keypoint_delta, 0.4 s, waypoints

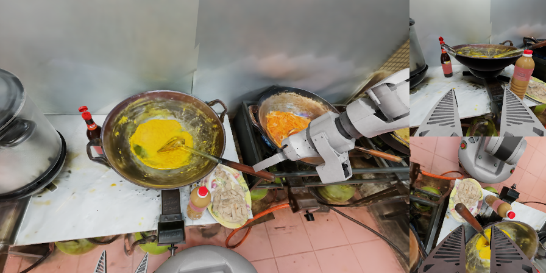R 254 501 267, -30 95 11, -86 -22 -46, 56. L -125 664 39, 3 34 94, 100 -1 -3, 104. Camera 885, 12 81 57, 99 -14 0

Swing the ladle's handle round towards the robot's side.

R539526520461495509493491457 L499501500504500500495501499
